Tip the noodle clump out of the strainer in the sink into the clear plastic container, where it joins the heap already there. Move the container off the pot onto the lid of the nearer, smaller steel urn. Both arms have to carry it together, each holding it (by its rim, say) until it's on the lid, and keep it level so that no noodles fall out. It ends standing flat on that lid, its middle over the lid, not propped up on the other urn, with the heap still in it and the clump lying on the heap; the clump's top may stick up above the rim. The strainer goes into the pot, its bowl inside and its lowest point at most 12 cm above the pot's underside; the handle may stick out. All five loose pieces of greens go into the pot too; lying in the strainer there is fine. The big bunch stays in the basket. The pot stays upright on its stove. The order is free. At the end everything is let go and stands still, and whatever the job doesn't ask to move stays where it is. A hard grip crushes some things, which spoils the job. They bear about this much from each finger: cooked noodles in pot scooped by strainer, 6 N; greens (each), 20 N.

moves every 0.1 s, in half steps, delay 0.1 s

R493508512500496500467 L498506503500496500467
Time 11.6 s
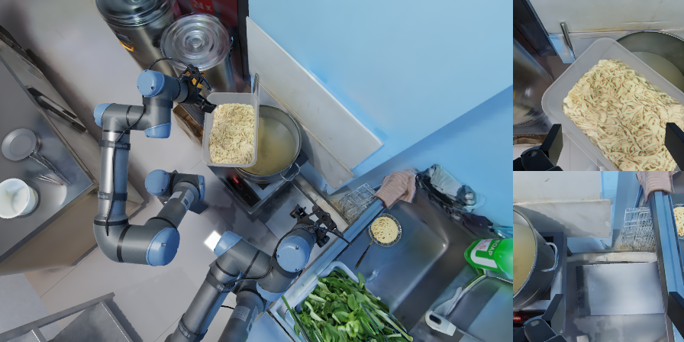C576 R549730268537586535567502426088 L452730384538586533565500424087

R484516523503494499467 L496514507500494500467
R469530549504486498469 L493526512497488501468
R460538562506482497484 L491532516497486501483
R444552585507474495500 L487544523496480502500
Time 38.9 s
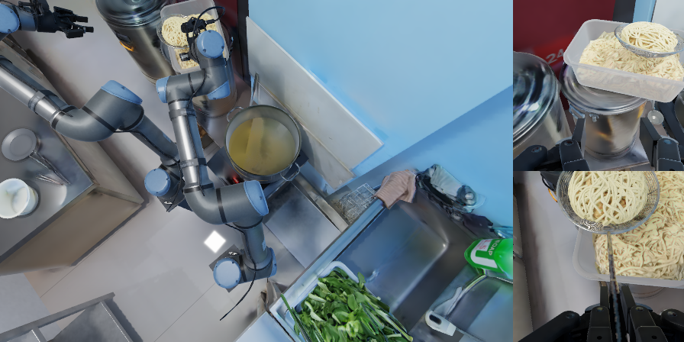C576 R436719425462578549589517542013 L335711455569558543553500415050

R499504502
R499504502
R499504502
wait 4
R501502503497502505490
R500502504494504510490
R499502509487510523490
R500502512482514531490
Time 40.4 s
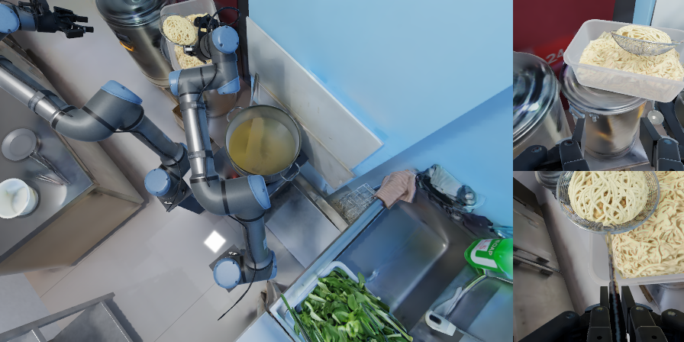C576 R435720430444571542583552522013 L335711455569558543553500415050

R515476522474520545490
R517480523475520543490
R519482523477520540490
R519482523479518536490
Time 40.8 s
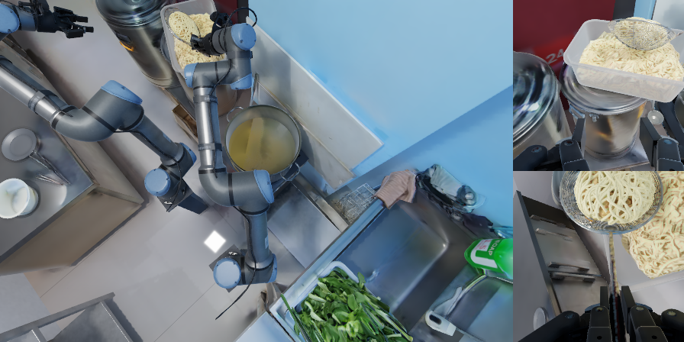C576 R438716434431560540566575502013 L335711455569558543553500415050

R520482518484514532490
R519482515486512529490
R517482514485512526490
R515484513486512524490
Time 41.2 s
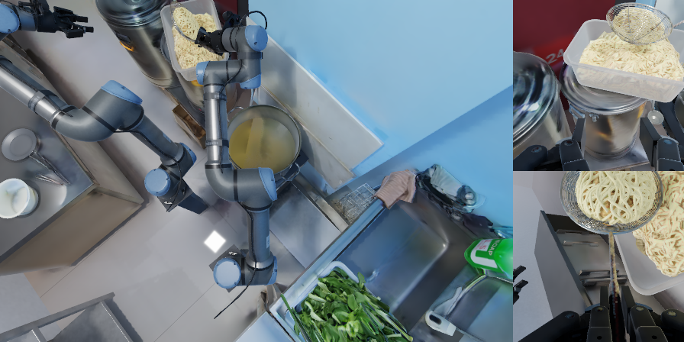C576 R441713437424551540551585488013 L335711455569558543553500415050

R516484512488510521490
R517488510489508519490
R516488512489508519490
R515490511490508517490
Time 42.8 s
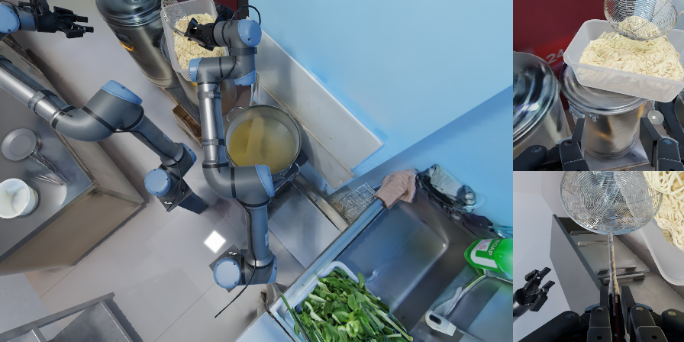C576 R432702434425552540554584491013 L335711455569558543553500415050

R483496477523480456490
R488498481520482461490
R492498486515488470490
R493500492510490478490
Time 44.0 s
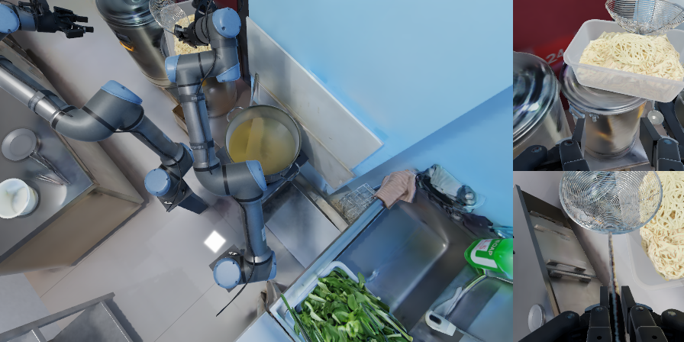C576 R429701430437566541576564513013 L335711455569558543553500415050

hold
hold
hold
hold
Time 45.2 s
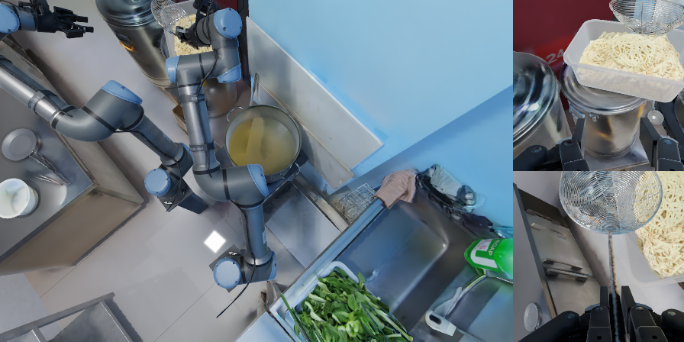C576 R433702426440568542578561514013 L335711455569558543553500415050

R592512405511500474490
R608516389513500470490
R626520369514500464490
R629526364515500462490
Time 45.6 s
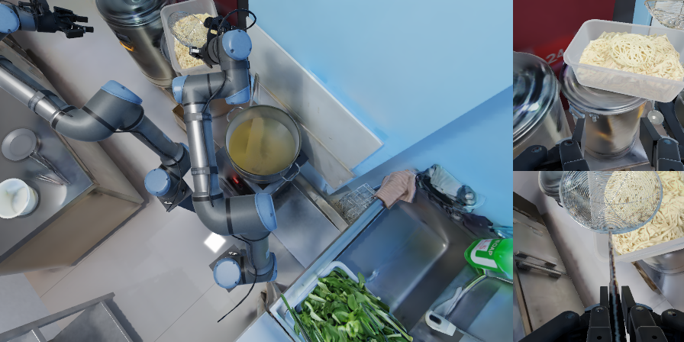C576 R452704407453574548588545518013 L335711455569558543553500415050

R634528360513500461490
R634530360515500462490
R631532361511504465490
R628534359512506468490
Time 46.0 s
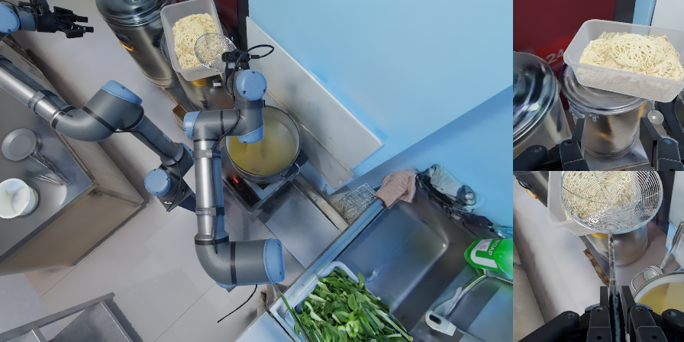C576 R476709381472579555596520520013 L335711455569558543553500415050

R623536359509512473490
R620538357508514474490
R614540358505520480490
R609544360504522481490
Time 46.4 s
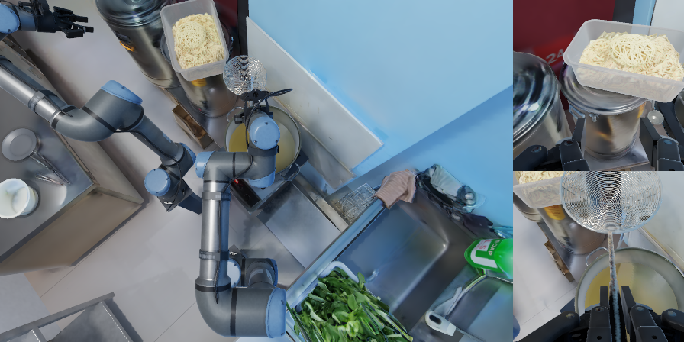C576 R498715354490579561599503512013 L335711455569558543553500415050

R603546361503526488490
R601548362502528489490
R596546366501534494490
R592548368499538497490
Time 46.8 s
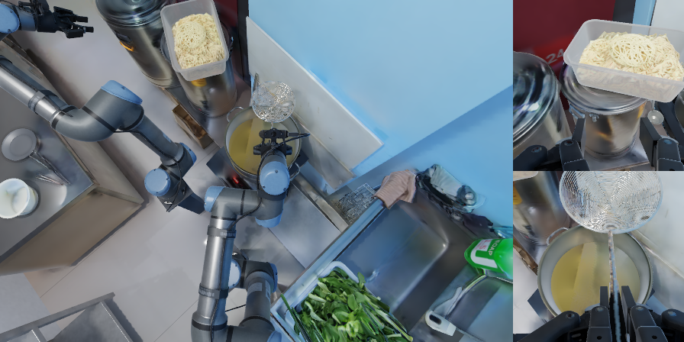C576 R517723329507578562600496494013 L335711455569558543553500415050

R589548374500540500490
R590550376499540502490
R590550384500540500490
R593548387499542502490
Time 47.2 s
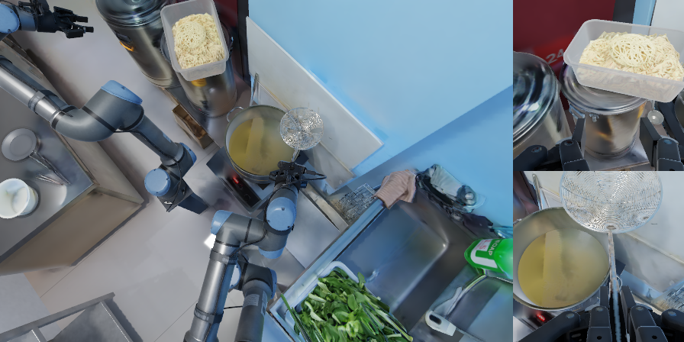C576 R534731306522578559595496469013 L335711455569558543553500415050

R595548391500542500490
R596548394499542502490
R595548400499542502490
R594548404498542503490
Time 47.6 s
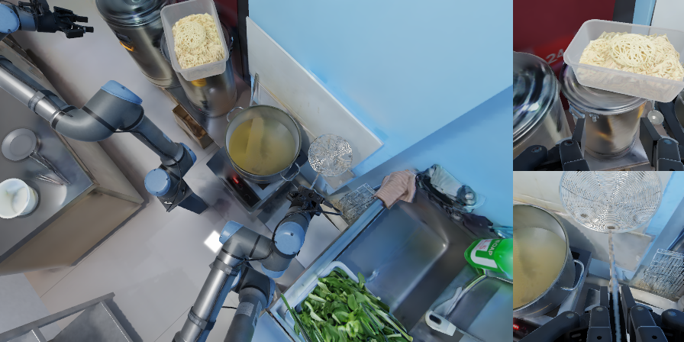C576 R551739286537578551583497445013 L335711455569558543553500415050

R595550412498546503490
R596550414498548503490
R595548423499550506490
R597548429499552506490
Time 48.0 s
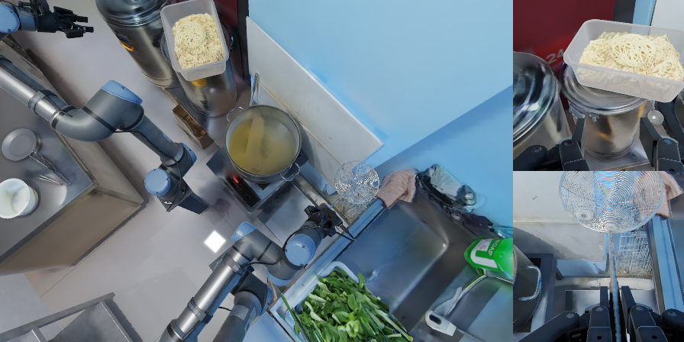C576 R569747270549579538563498423013 L335711455569558543553500415050

R600548438498556508490
R602544443498558508490
R610542450498560511490
R614542455500562512490
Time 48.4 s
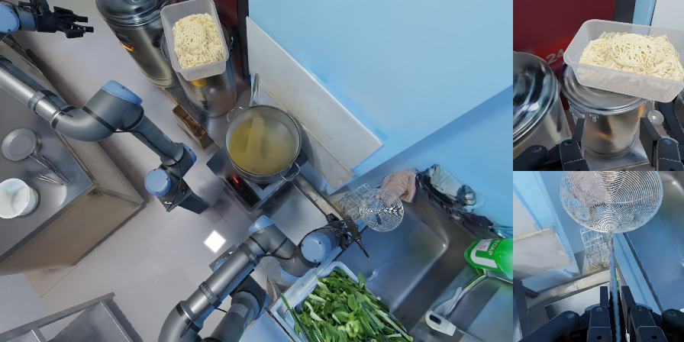C576 R587755259555582518532500405013 L335711455569558543553500415050

R626542462499566513490
R632542463499568513490
R645548466499568513490
R650554464499568513490
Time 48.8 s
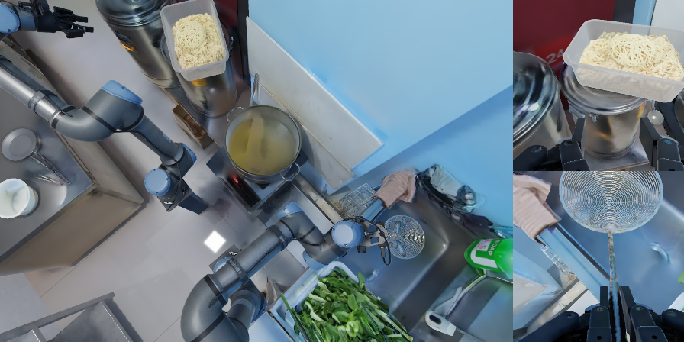C576 R611761252551586496490501401013 L335711455569558543553500415050

R651576467500564516490
R645594468500560516490
R618626476501550514490
R595640483502540513490
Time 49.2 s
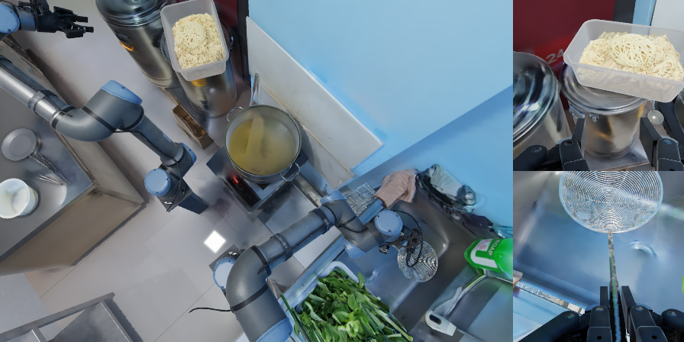C576 R638777246538590479453499412013 L335711455569558543553500415050

R556656495503526511490
R536656502504518509490
R512658507505512507490
R507658508505512507490
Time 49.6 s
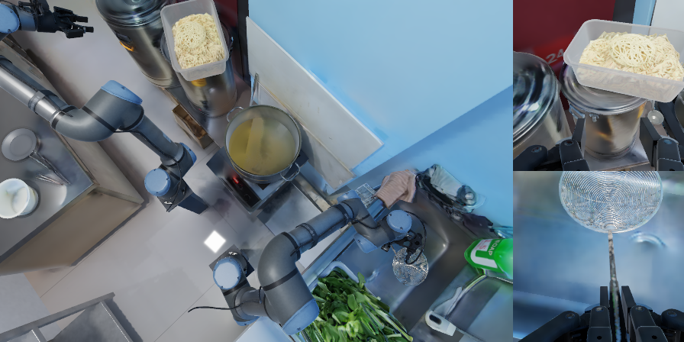C576 R646804246530592476441498419013 L335711455569558543553500415050

R502646508505508507490
R502632508503508506490
R500602504501504505490
R498580503
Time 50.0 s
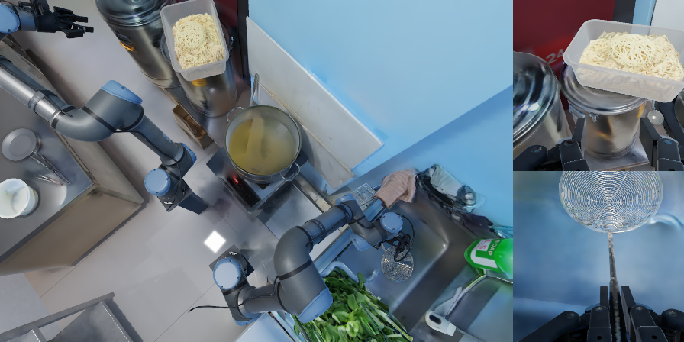C576 R647827248526594478437499422013 L335711455569558543553500415050

R497558501
R497550501
R496532500
R496520500
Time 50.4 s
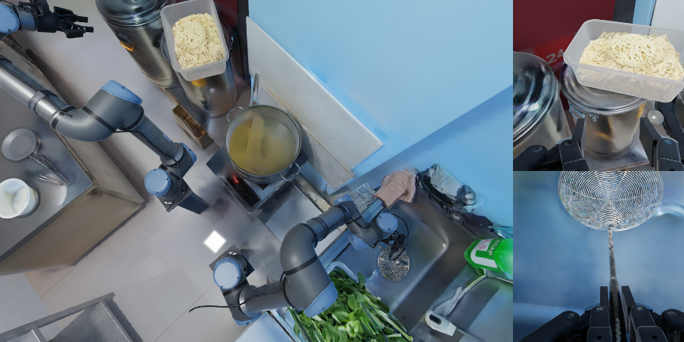C576 R647834248526594478437499422013 L335711455569558543553500415050

R496510500
R496510500
R496508500
R496508500
R498506499
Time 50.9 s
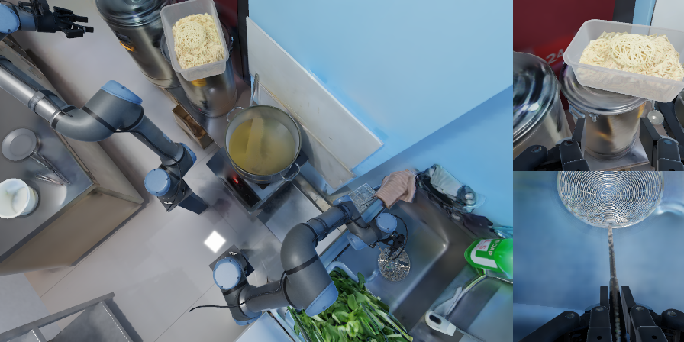C576 R647835248525594478437498422013 L335711455569558543553500415050

R498506499
hold
hold
hold
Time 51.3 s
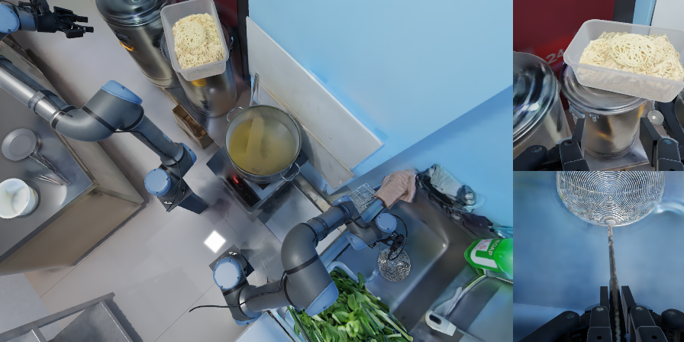C576 R647836248525594477437498422013 L335711455569558543553500415050

hold
R500500500500500500527
R500500500500500500527
R500500500500500500527
R500500500500500500517
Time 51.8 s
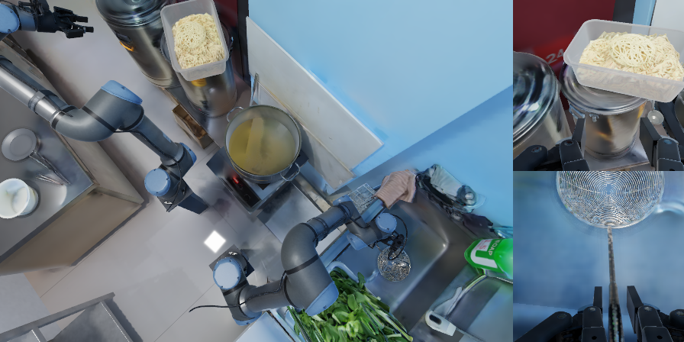C576 R647836248525594477437498422035 L335711455569558543553500415050

R500500500500500500505
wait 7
R498486503
R495474504
R490442510
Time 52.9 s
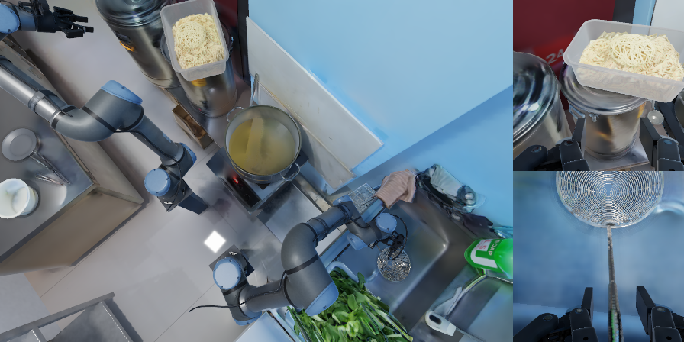C576 R646835248524594477437497422040 L335711455569558543553500415050

R488418514
R483390518
R478378518
R464368510499502497500
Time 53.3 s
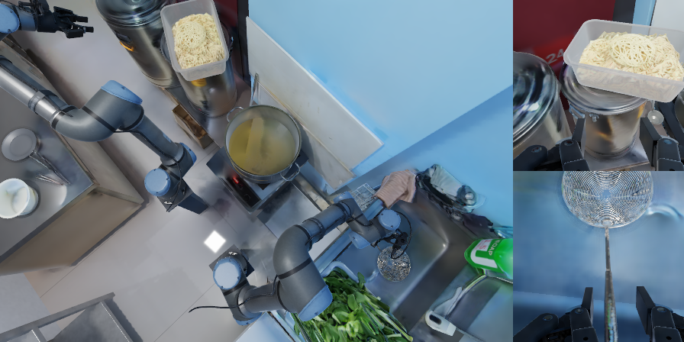C576 R643818250524594477437497422040 L335711455569558543553500415050

R453368501499502495500
R432374482498504492500
R420382467496504491500
R403392451494504490500
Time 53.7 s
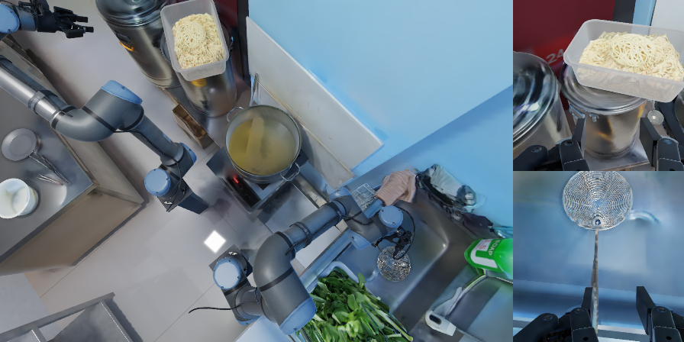C576 R632796248527593475436498424040 L335711455569558543553500415050

R399398444493504489500
R391414433494504490540
R388424426494504490540
R385442415498502492540
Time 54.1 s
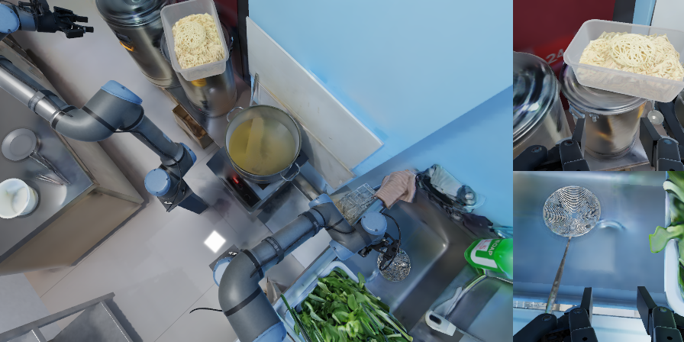C576 R613780236532590471434499425054 L335711455569558543553500415050

R384452410497502494534
R385470404499502495522
R385478399498502496510
R389490399
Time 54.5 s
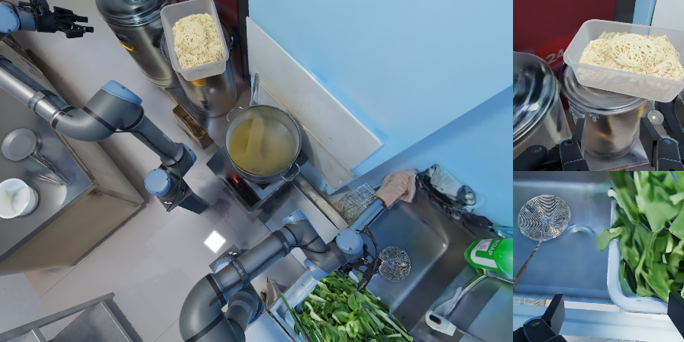C576 R591774220535589469433501426088 L335711455569558543553500415050

R394494400
R410498416
R424500428
R449500452
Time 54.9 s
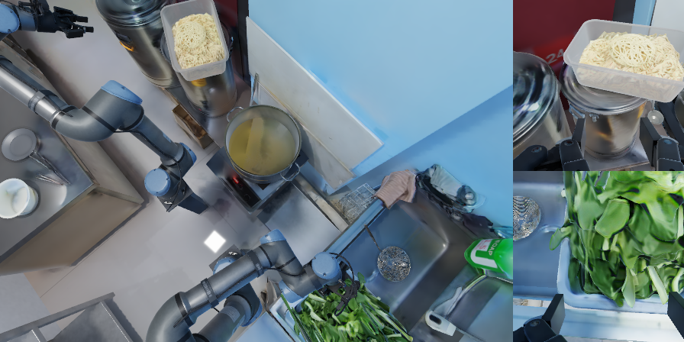C576 R574773204535588469433500426088 L335711455569558543553500415050

R461500464
R482498483
R491498492
hold
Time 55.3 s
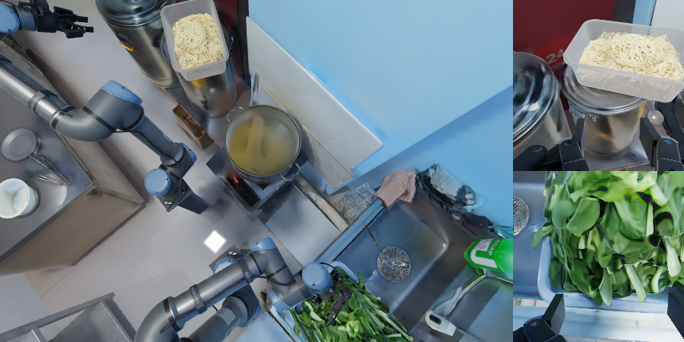C576 R570773199535588469433500426088 L335711455569558543553500415050

hold
hold
R514496496505508503461
R526494492508516507461
R555492481513534514463
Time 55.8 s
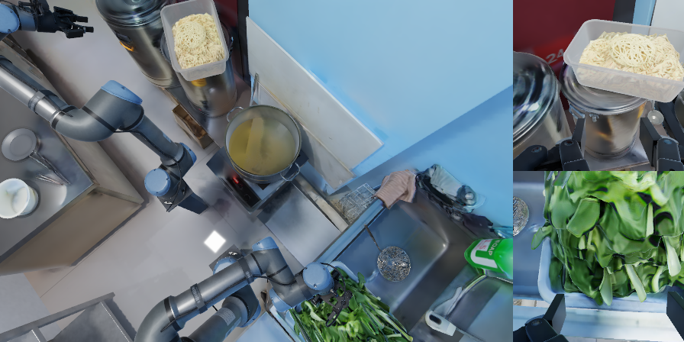C576 R572773199532590470430501429071 L335711455569558543553500415050

R572490475517544519478
R591488470521556524493
R594488469523558525500
R586500471520552521500
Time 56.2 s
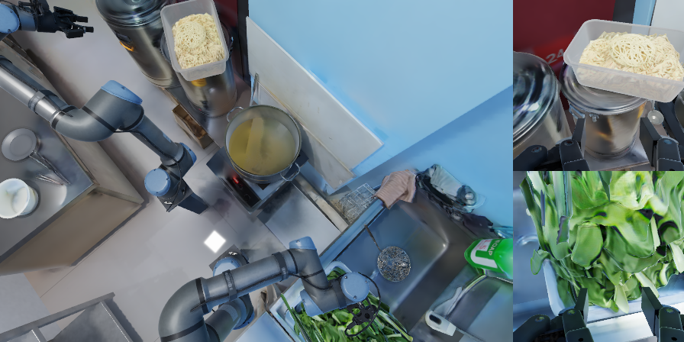C576 R586771194510596474411497454049 L335711455569558543553500415050

R572514472515542518500
R539544476508524509500
R517564478504512505500
R499564486
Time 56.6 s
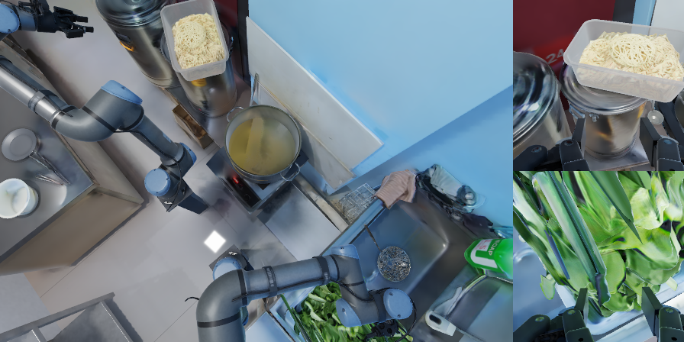C576 R595777189499598480404493472049 L335711455569558543553500415050

R499548490
R499522495
R500510496
hold
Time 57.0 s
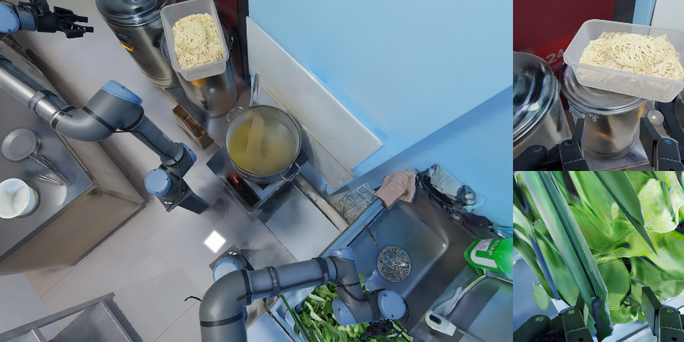C576 R595783188498598481404493472049 L335711455569558543553500415050

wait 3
R499510497497502501500
R498520496496504500500
R499526495496504500500
R498526496497504501500
R499524497
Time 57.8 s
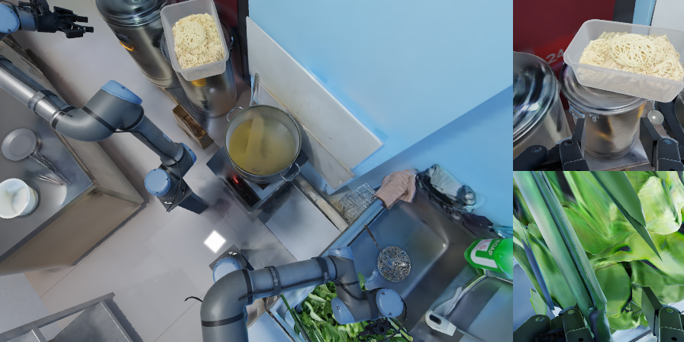C576 R595786187498598479404492474049 L335711455569558543553500415050

R499522495
R500512496
R499506497
R500502500498500499486
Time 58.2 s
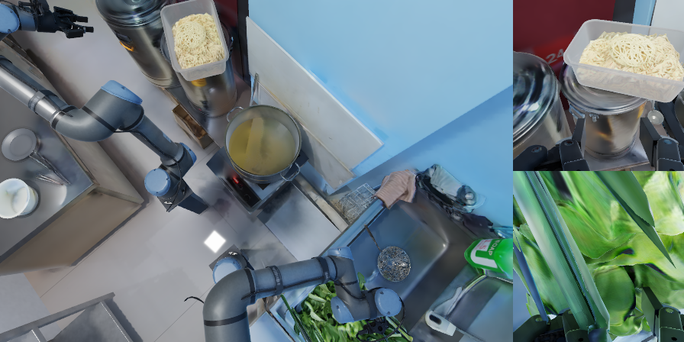C576 R595789187497598479404492475049 L335711455569558543553500415050

R500502500498500499485
R500500500500500500486
hold
hold
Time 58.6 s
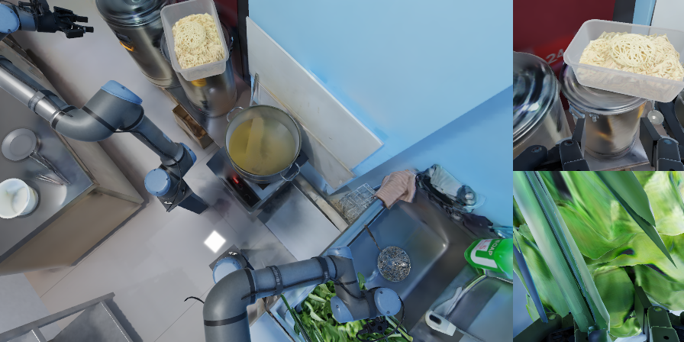C576 R595789187497598478404492475035 L335711455569558543553500415050

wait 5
R499490502
R500480504
R501458510
R505446515
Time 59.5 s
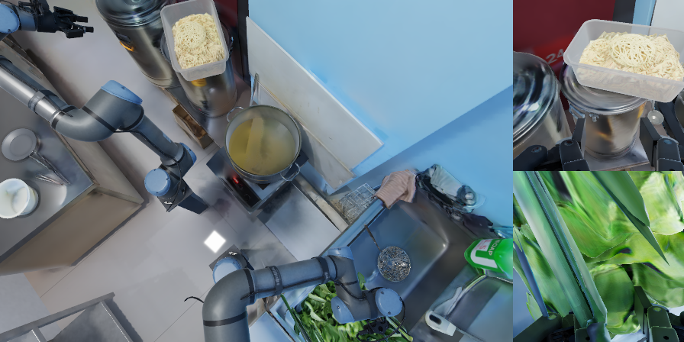C576 R595786187497598478404491475035 L335711455569558543553500415050

R509438521
R511438525
R509450524
R508462518
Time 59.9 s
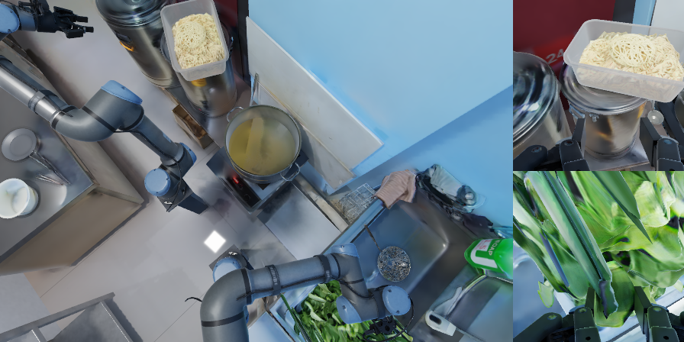C576 R597775191497598478404491475035 L335711455569558543553500415050

R504482509
R503490506
hold
hold
